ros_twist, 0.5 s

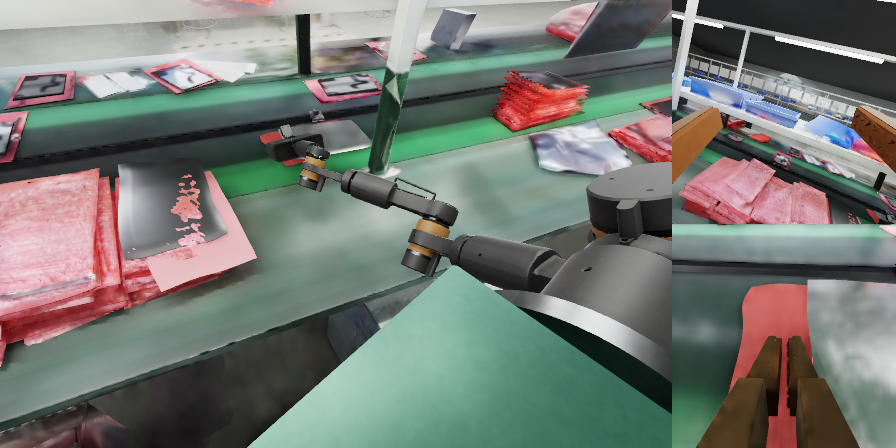R 805 -494 28, 86 -19 -48, -22 -98 0, 3. L 226 493 651, 96 -2 28, -11 -95 30, 72. Base. Head -41 50. Camera 89 -41 613, 47 -47 -75, -65 -75 6

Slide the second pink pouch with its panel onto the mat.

right_twist: {linear: {x: 0.006, y: -0.014, z: -0.021}, angular: {x: -0.01, y: -0.02, z: 0.00}}
right_gripper: {position: 0.002}
left_twist: {linear: {x: 0.000, y: 0.000, z: 0.000}, angular: {x: 0.00, y: 0.00, z: 0.00}}
left_gripper: {position: 0.072}
cmd_vel: {linear: {x: 0.000, y: 0.000}, angular: {z: 0.000}}
head: {pan: 0.00, tilt: 0.00}
